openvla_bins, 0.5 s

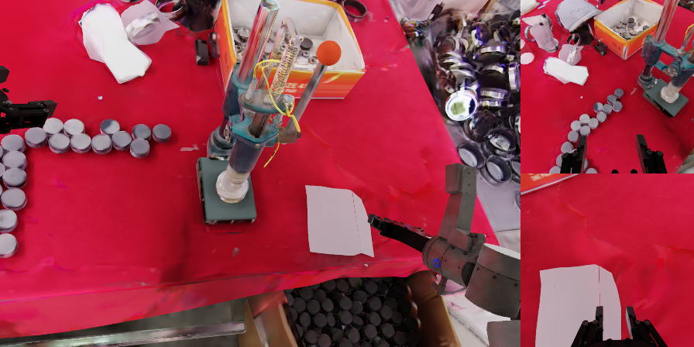R 227 91 831, -40 -21 89, 87 23 44, 28. L -258 -88 474, 25 -24 94, 82 57 -7, 59. Camera 718, 26 -50 -83

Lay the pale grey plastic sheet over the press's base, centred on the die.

124 128 133 128 128 128 97 128 129 128 128 128 128 100
